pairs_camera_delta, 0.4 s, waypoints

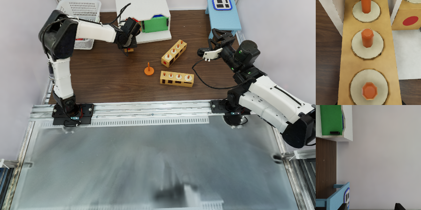R 244 -307 686, -44 -82 35, 0 -39 -92, 50. L -177 -369 908, -11 -34 94, 99 -14 7, 52. Camera 746, 0 -39 -92

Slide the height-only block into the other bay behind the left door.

R: position x=+0 y=+0 z=+0 rotation rx=-0.1 ry=+0.0 rz=+0.0 | L: position x=-2 y=-16 z=+14 rotation rx=-0.3 ry=-0.4 rz=-0.1 grip=-41
